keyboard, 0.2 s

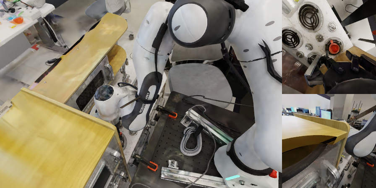R -134 810 348, 1 100 -1, 49 -1 -87, 74. Camera 922, -1 80 59, 100 1 0

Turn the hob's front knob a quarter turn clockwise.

> d7 f3 w2 e9 x1
